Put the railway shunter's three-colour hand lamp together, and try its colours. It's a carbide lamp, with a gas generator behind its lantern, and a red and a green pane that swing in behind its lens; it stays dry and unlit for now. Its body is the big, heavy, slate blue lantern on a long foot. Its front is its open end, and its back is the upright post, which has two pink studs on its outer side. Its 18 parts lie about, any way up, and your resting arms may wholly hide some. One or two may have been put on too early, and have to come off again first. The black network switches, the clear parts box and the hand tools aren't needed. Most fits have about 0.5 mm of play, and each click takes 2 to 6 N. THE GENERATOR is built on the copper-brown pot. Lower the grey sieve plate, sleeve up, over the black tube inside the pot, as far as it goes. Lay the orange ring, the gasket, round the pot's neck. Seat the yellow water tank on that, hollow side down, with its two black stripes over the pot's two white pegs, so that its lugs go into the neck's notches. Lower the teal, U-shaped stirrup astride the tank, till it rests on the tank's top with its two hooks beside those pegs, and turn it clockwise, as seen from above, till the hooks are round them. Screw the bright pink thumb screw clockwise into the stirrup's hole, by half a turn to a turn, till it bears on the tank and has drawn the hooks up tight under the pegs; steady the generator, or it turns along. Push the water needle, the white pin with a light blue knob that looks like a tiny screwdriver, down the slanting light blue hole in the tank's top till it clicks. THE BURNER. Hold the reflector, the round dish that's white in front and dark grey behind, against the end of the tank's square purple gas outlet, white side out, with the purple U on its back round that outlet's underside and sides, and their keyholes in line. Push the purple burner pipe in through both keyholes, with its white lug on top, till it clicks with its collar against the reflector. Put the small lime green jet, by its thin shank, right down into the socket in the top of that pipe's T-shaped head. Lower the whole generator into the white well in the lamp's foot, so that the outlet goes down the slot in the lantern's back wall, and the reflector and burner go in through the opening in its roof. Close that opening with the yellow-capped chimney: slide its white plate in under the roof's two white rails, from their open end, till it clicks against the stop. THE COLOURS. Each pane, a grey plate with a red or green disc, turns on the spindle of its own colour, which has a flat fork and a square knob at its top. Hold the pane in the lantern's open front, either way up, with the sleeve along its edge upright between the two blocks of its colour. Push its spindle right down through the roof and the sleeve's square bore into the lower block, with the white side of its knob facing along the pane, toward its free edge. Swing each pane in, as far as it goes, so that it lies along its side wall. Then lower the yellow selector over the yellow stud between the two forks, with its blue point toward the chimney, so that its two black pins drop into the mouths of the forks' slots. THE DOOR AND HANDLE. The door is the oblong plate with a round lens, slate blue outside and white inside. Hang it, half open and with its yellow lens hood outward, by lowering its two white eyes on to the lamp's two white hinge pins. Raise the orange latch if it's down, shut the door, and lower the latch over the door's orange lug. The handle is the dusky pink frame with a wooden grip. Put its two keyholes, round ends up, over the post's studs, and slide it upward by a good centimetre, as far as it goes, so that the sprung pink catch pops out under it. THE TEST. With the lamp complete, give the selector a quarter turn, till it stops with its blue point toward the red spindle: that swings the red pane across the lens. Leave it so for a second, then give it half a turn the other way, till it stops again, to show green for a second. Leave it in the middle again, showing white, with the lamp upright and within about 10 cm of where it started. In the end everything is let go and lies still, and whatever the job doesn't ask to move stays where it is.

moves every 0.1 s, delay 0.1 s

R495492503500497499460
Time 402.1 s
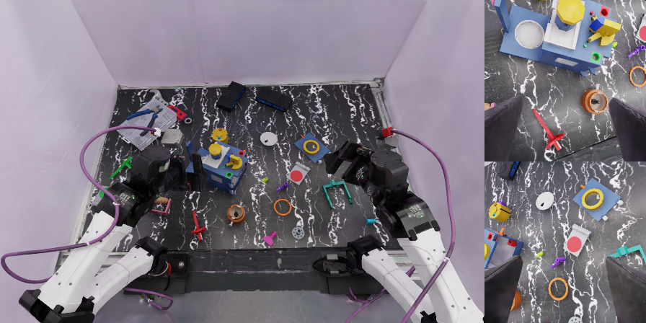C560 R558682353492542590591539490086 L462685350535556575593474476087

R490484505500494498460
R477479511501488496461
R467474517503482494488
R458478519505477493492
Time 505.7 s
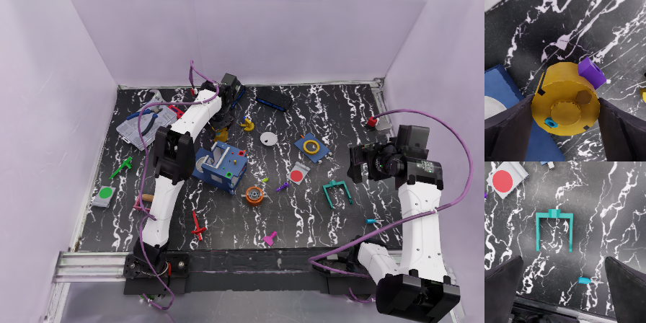C560 R581697350487576563598498522085 L473729416475592531577499564060

hold
hold
R492495502500494501500 L504486499500504500490
R485490504501489503500 L508471499501507499490
R482487505501486504500 L510463499501509499490
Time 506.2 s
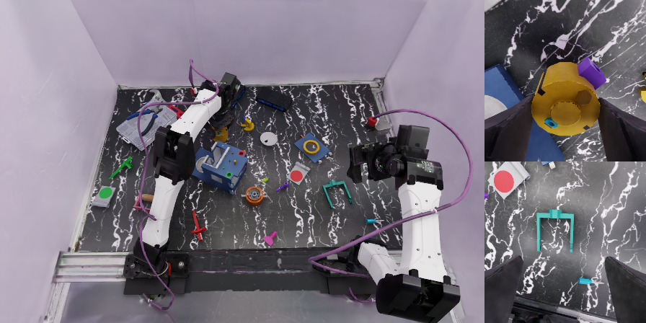C560 R580697350486576564597499523085 L473726416476592532577498563060

R475490505502481505500 L513466491499516500490
R469497503502476506500 L515477482495522502490
R464502501503473507500 L517487474491528504490
R463504501504472508500 L521484473492531504490
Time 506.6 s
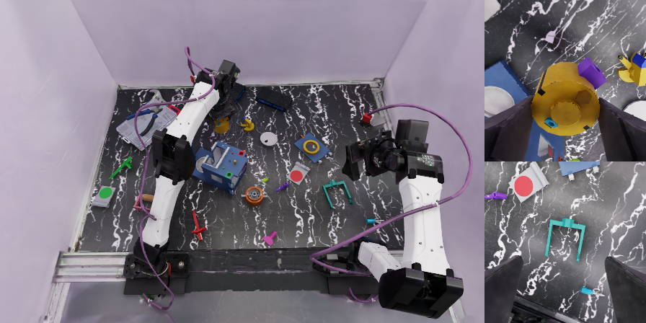C560 R575694352473573562593503538085 L476715416482591536584495555060

R463507500505471509500 L522480476495533503490
R462510500506471510500 L521482477496533503490
R462513498506471511500 L519482477496533502490
R461512497508472511500 L518476477498533502490
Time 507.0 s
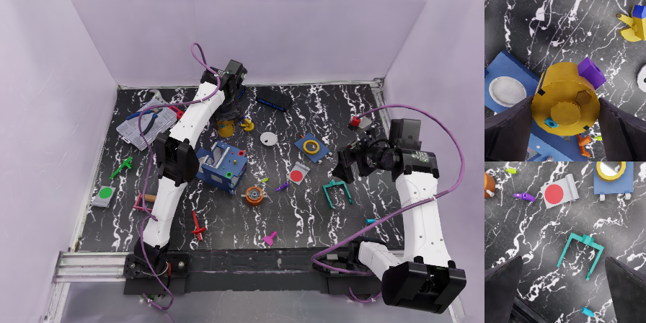C560 R566696352452568556580507560085 L482712410489593534595500530060

R462510496509472512500 L518471478499533501490
R462509495510472513500 L518467478501533500490
R463509493510473514500 L518464478502533499490
R464510491510473515500 L517465478503533499490
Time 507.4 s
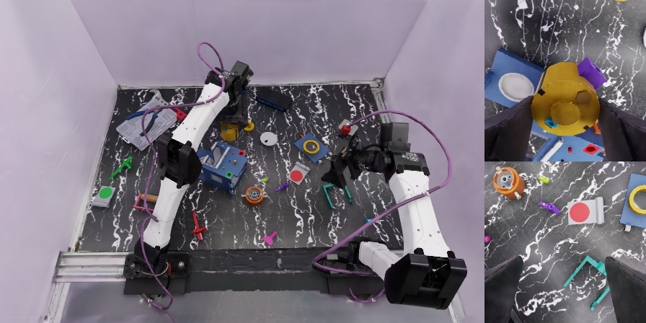C560 R557699352433558546562510578085 L487710404496595531600503502060

R464510488511474516500 L516467478502533499490
R465509487512475516500 L516472477502534500490
R466510484513475517500 L515477477501534500490
R467509483513476518500 L516477477502534500490
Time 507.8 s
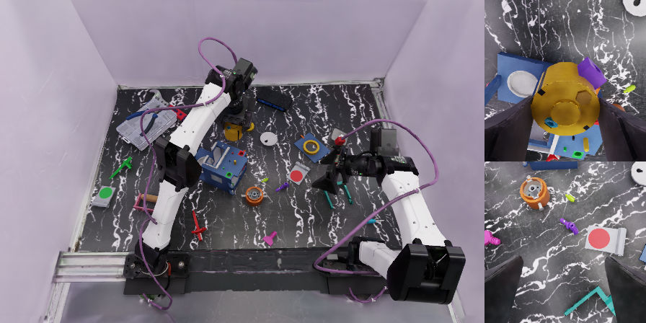C560 R549703350419547536545509589085 L490703399505595532597503478060

R470517480513477519500 L515476477503534500490
R472524477512478519500 L516477477503533499490
R480518482509484515500 L515478477503533499490
R486507490507489511500 L516479478503533499490
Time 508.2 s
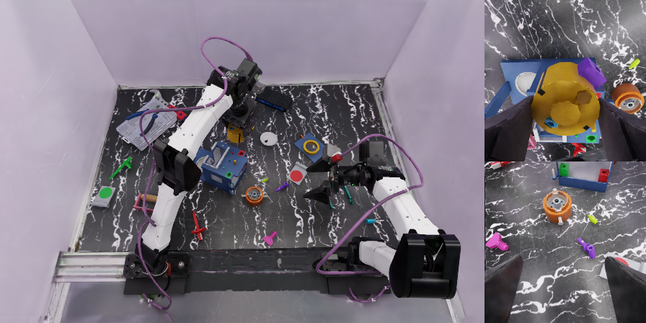C560 R540711345407529521523505597085 L494699393513595530585504448060

R492496496506494507500 L516481478503534499490
R494496496504496505500 L516482478504534499490
R495500493500496503500 L516482477504534499490
R495501491498497503500 L515481477504534499490
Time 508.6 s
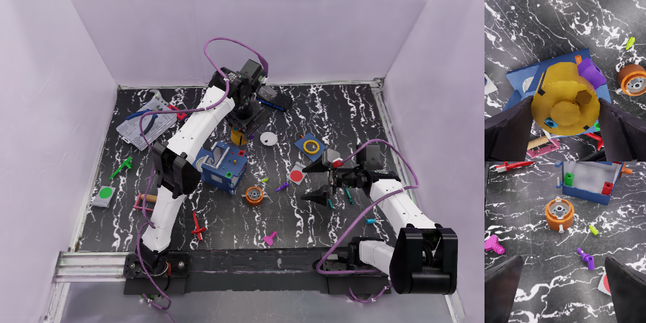C560 R538711346404523518518498598085 L498696388520595526568505427060

R496501492498497502500 L517480479505534498490
R498502494497499502500 L516483478505534498490
R499501497 L516483477505534497490
R500501498 L516483476505534497490
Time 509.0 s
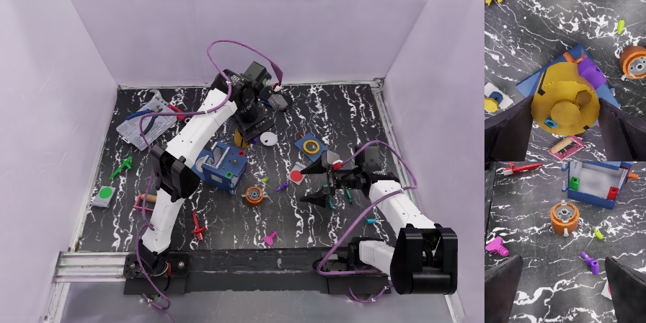C560 R537711344403521516516498599085 L500693383526594522547508412060

L518483478506534496490
L519485478506534496490
L518488476505534496490
L519489477505534495490
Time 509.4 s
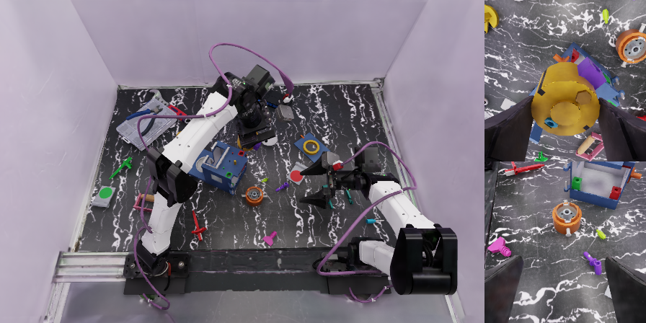C560 R537711343403520515516500599085 L503691377531594516521510403060

L519489477505534495490
L520490477506534494490
L520492476506534494490
L520494474505534493490
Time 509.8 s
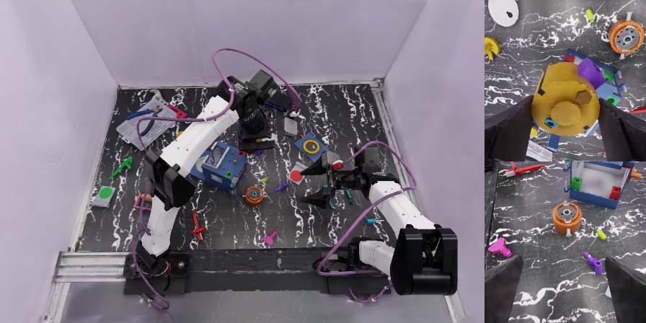C560 R537711343403520516516500599085 L505690372534593509493512401060

L521495475505534493490
L522497476505534492490
L522504474504534493490
L521509472502534493490
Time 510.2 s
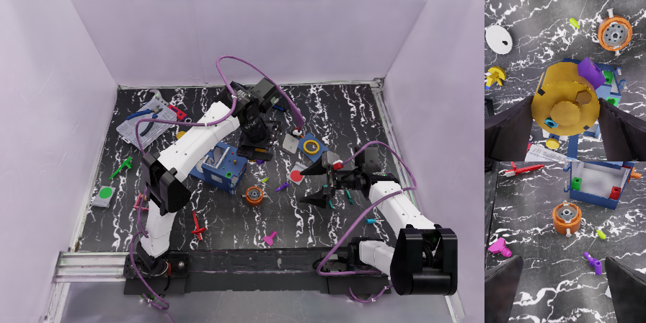C560 R537711343403520516516500599085 L507691364536593500463514408060

L518518471500532494490
L515526470498530495490
L513524474498525495490
L510526477497520496490
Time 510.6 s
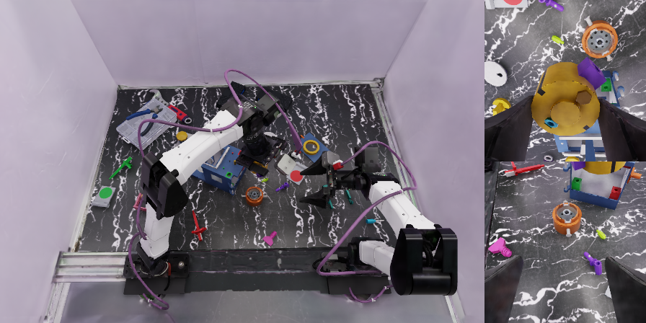C560 R537711343403520516516500599085 L508699357533594487440511421060

L508528479496515496490
L504533479495513497490
L504524481495510497490
L504521483496508497490
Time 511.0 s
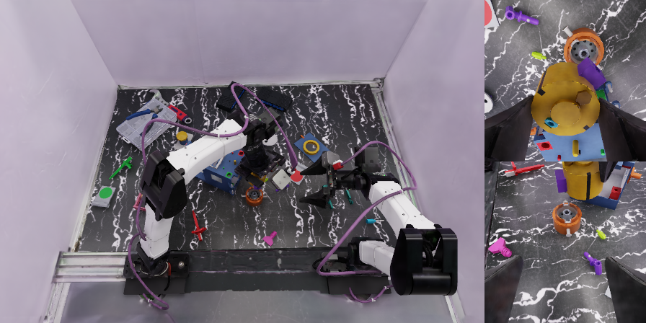C560 R537711343403520516516500599085 L507709353528594480431505428060

L505517484496506496490
L502520483495505497490
L501518482495504498490
L503513484496504497490
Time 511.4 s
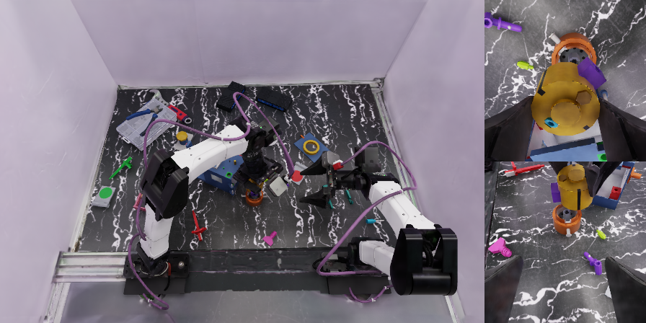C560 R537711343403520516516500599085 L504717351524594476429500430060

L503511485496504497490
L504507486496504497490
L505506487497504496490
L506507487497504496490
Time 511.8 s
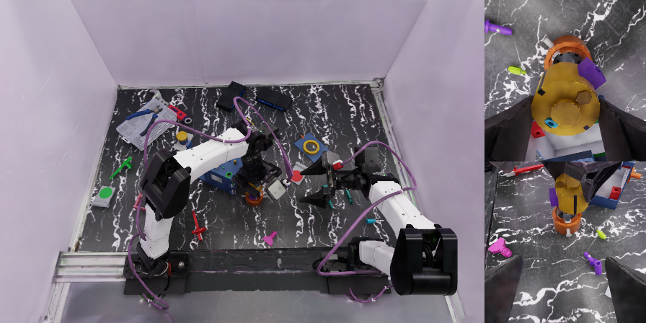C560 R537711343403520516516500599085 L504720350523594475428499430060

L505510487497503496490
L505510487497503496490
L506509488497503496490
L506505488497503496490
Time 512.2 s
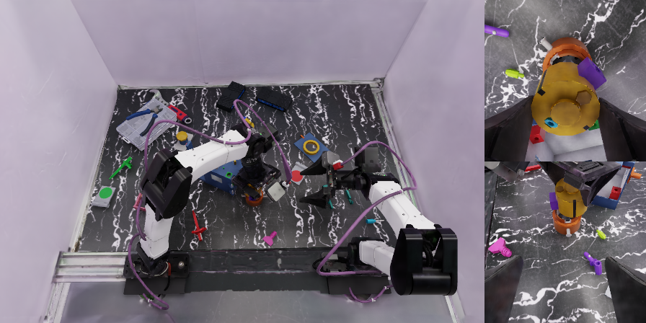C560 R537711343403520516516500599085 L503723350523594474428499430060

L506502488497503496490
L505502487496503497490
L504502487496503497490
L504502486496503497490
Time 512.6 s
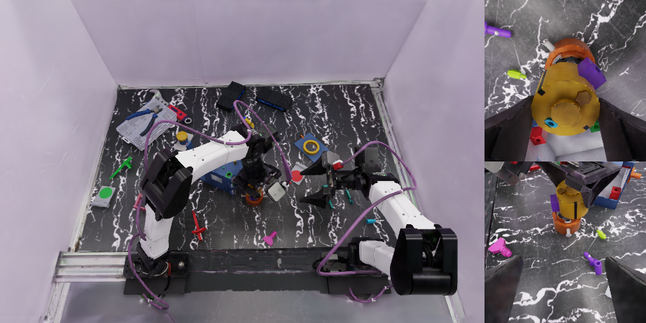C560 R537711343403520516516500599085 L504724350524594475428500430060

L504502488496503497490
L503499492498502498490
L502498495
L501498498
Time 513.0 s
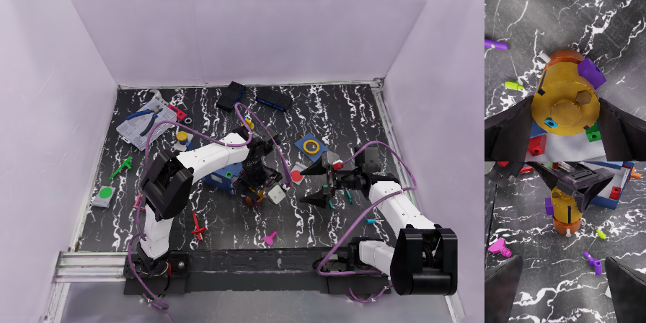C560 R537711343403520516516500599085 L505725347525593472427499432060

L500498500
L499497502
L499498502
L499499502
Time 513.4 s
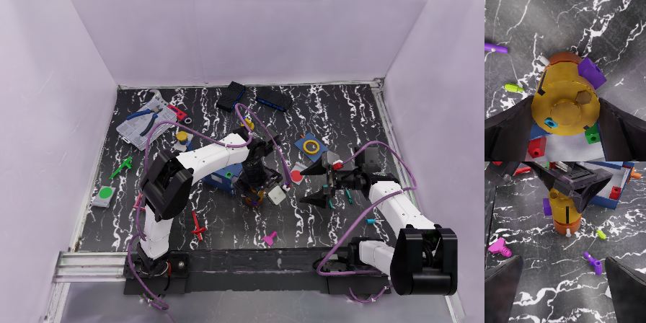C560 R537711343403520516516500599085 L505725346526592471426499432060

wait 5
L499500502
L498501502500500500490
L498501502
L498502502499500499490
L498502502
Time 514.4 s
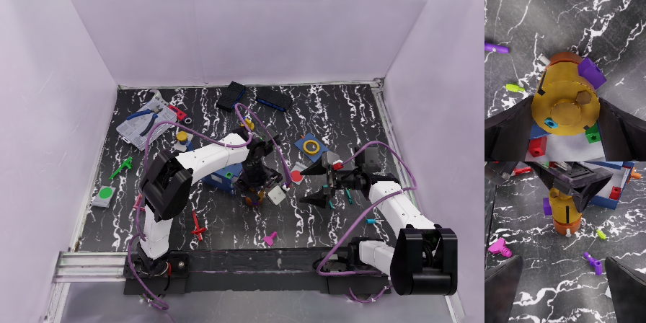C560 R537711343403520516516500599085 L505724347526592471426500433060

L498502501
hold
L499502499
L499502499
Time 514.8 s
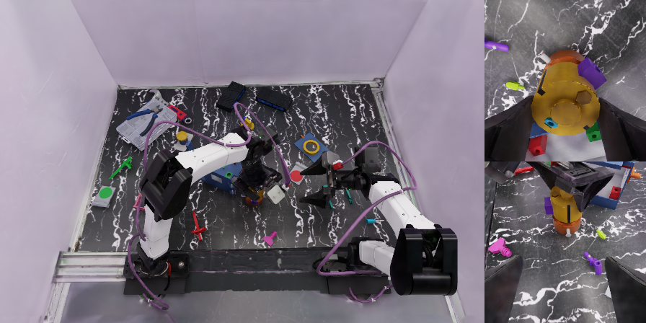C560 R537711343403520516516500599085 L505724347526592471426500433060

hold
hold
hold
hold
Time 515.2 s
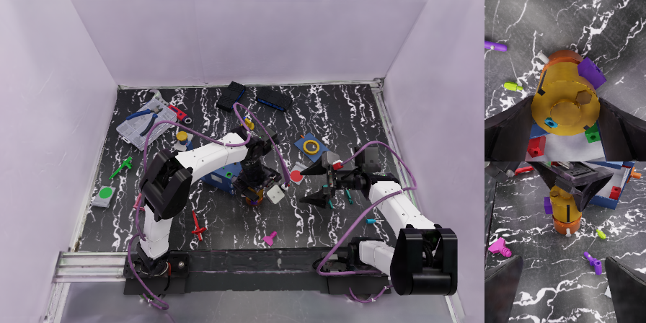C560 R537711343403520516516500599085 L505725347526592470426499432060

hold
L501500500
L501499500
L501500500
L502501501
L502501501
L502502501
L501502500
L501503500
L501504500
L501504500
L501505500
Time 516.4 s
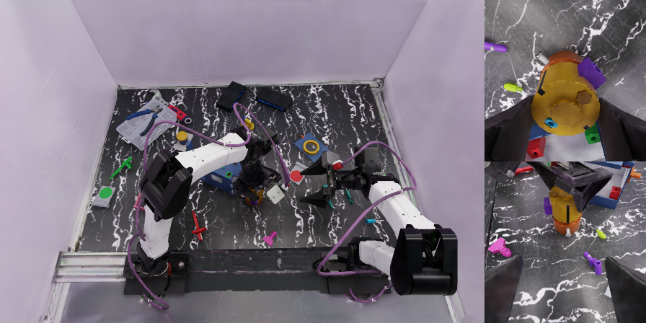C560 R537711343403520516516500599085 L505725347527592470426499432060

L500506500
L500507500
L500507500
L501506500
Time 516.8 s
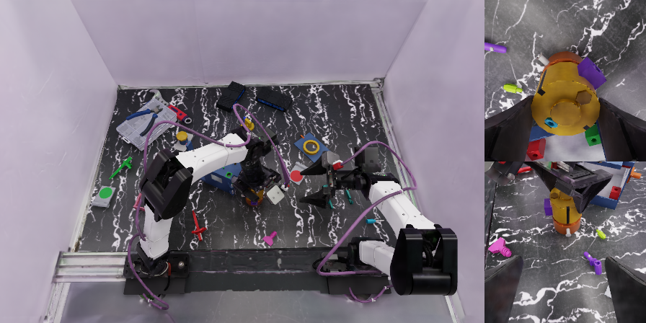C560 R537711343403520516516500599085 L505726347527592470426500432060

L500505500
L500504500
L500504500
L500504500
L500504500
L500504500
L500504500
L500504500
L500504500
L500504500
L500503500
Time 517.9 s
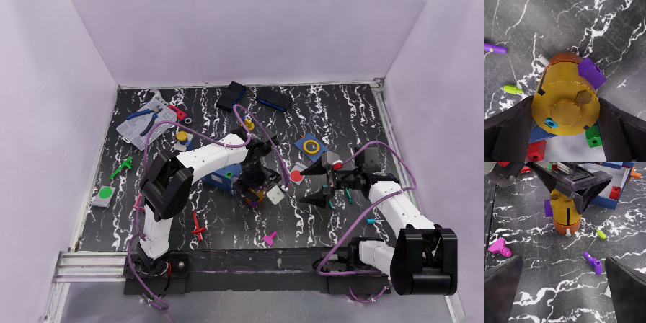C560 R537711343403520516516500599085 L505726347527592470426500432060

hold
hold
hold
L500500500501500500527
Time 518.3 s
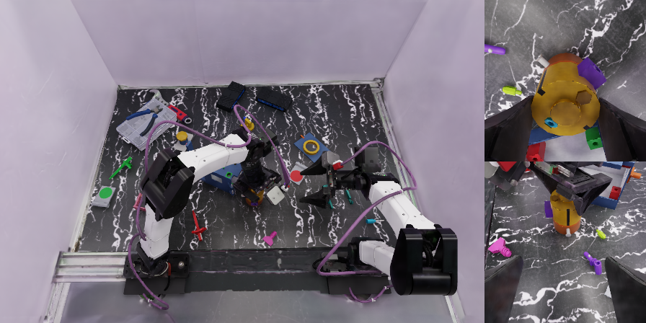C560 R537711343403520516516500599085 L505727347527592470426499432060

L500500500501500500527
L499500500501500500526
hold
hold
